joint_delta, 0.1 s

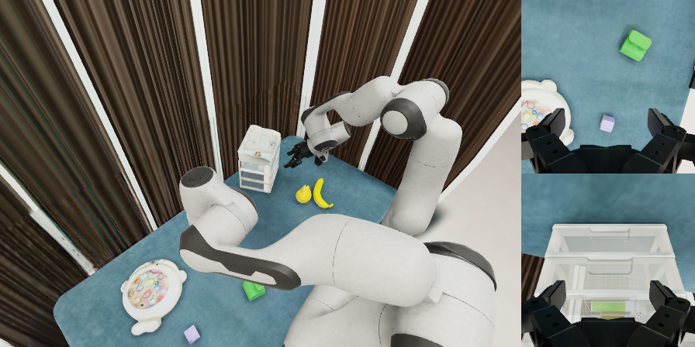R joints 15 8 -19 -140 106 154 4, 555 -264 146, 62 35 -71, -50 87 0, 84. L joints 7 -39 5 -152 4 112 45, 327 331 311, -1 0 -100, -98 -17 1, 85. Camera -43 517 1056, 49 -49 -72, -71 -71 0

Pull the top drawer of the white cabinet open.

R508521511529482518536459
